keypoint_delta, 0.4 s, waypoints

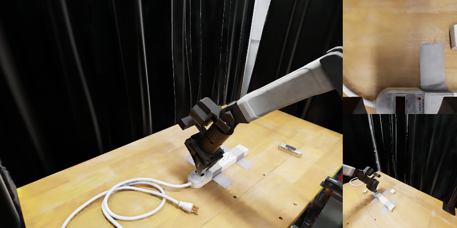R 108 489 543, -31 88 37, 77 0 64, 30. Camera 543, 1 47 88, 100 -1 0

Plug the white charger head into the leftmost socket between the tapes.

R519463568445478492511480550
